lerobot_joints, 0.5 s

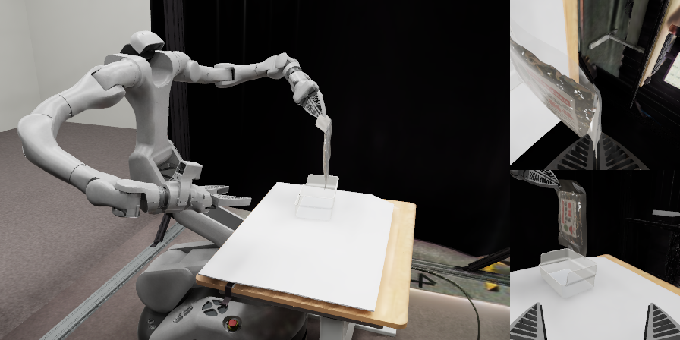R joints -131 -68 27 -96 59 12 59, 433 -279 213, 51 82 -24, 85 -53 -1, 99. L joints 85 77 -10 -111 159 7 48, 581 203 356, 59 -67 -45, 64 5 77, 2. Camera 896 -1407 737, -32 88 -34, 94 34 0
{"right_j1.pos": -131.2, "right_j2.pos": -67.8, "right_j3.pos": 27.1, "right_j4.pos": -96.5, "right_j5.pos": 59.0, "right_j6.pos": 12.2, "right_j7.pos": 58.6, "right_grip.pos": 83, "left_j1.pos": 85.1, "left_j2.pos": 77.3, "left_j3.pos": -9.8, "left_j4.pos": -111.0, "left_j5.pos": 159.0, "left_j6.pos": 6.7, "left_j7.pos": 48.4, "left_grip.pos": 2}

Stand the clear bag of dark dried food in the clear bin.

{"right_j1.pos": -131.2, "right_j2.pos": -67.8, "right_j3.pos": 27.1, "right_j4.pos": -96.5, "right_j5.pos": 59.0, "right_j6.pos": 12.2, "right_j7.pos": 58.6, "right_grip.pos": 83, "left_j1.pos": 85.6, "left_j2.pos": 72.4, "left_j3.pos": -6.4, "left_j4.pos": -104.0, "left_j5.pos": 159.7, "left_j6.pos": 15.2, "left_j7.pos": 48.4, "left_grip.pos": 0}
